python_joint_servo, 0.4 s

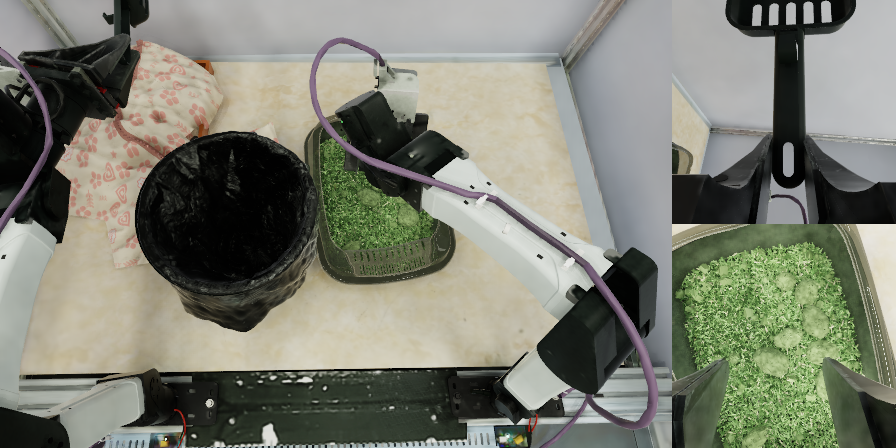R joints 39 103 89 -38 34 33, 403 -91 166, 73 -12 -68, -14 -99 2, 69. L joints 9 77 65 11 23 -93, 448 271 366, 97 -25 -4, 5 5 100, 21. Camera 39 3 789, 35 -2 -94, -2 -100 1
right.servo_j([0.673, 1.799, 1.555, -0.665, 0.590, 0.579])
right.gripper.move(0.069)
left.servo_j([0.152, 1.349, 1.135, 0.183, 0.404, -1.617])
left.gripper.move(0.021)

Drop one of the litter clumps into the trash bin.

right.servo_j([0.674, 1.799, 1.555, -0.665, 0.590, 0.579])
left.servo_j([0.154, 1.350, 1.138, 0.199, 0.412, -1.616])
left.gripper.move(0.000)
